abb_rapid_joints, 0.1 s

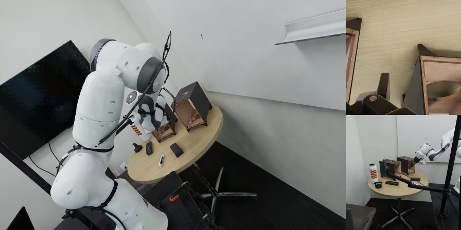R joints -17 53 69 -133 -106 156 56, 527 -266 156, 54 -12 -83, 26 96 3, 84. Camera -583 -255 579, 94 -8 -34, -26 -80 -54
MoveAbsJ [-17.2,53.1,69.4,-132.6,-105.8,155.9,56.3], vmax, fine, tool0;
g_MoveTo 84.3;

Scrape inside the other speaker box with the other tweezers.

MoveAbsJ [-19.0,51.0,70.4,-134.7,-105.8,155.6,56.5], vmax, fine, tool0;
g_MoveTo 83.7;
